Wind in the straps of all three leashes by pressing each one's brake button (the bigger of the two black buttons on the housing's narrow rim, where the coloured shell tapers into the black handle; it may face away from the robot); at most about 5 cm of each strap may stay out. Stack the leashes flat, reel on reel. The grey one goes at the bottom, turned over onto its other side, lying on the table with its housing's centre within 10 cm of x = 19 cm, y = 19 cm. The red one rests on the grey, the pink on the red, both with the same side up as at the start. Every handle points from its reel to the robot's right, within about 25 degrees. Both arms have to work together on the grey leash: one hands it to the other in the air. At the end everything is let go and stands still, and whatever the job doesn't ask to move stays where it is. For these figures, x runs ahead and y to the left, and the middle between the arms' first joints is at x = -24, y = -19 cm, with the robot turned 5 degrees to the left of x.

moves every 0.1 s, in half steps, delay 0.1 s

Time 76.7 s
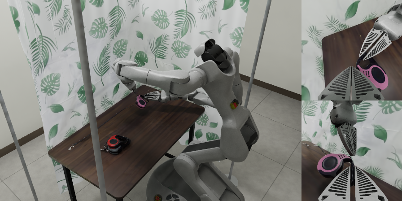C534 R486796694402515514509474596011e619761616 L474789694526587541560519422000e473673587

L512508493
L511508492
L510506493
L510506493
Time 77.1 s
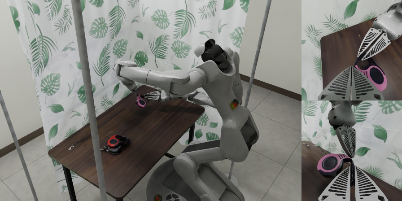C534 R486796694402515514509474596011e619761616 L475790694526587541560519422000e473673587

L511506492
L511506492
L511508492
L500500500500500500500
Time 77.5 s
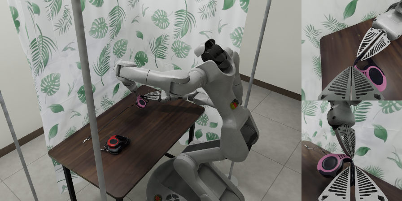C534 R487796693402516514509474596011e619761616 L476791693526587542560519422000e472673586

L500500500
hold
L503500498
L503500498
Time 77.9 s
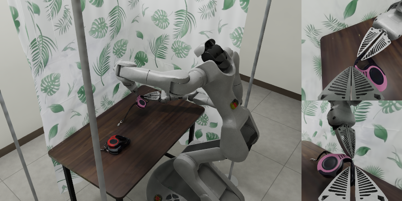C534 R487796693402516514509474596011e619761616 L476791693526587542560519423000e472673586

L503500498
L503500498
L503500498
L503502498
